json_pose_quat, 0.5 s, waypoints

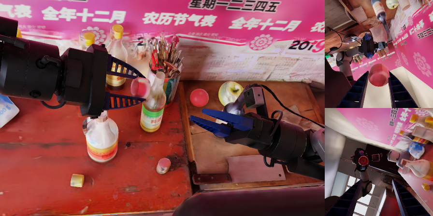R 318 15 292, 25 95 19, 32 10 -94, 62. L 332 155 378, 9 -92 -37, 93 -5 36, 36. Camera 9 218 825, 52 -19 -83, -10 -98 16
{"right": {"position": [0.318, 0.015, 0.292], "rotation": [0.743, -0.637, -0.009, -0.207], "gripper": 0.062}, "left": {"position": [0.332, 0.155, 0.378], "rotation": [0.482, 0.665, 0.493, -0.288], "gripper": 0.036}}

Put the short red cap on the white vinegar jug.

{"right": {"position": [0.318, 0.016, 0.292], "rotation": [0.743, -0.636, -0.009, -0.208]}, "left": {"position": [0.328, 0.133, 0.303], "rotation": [0.271, 0.720, 0.574, -0.281], "gripper": 0.000}}
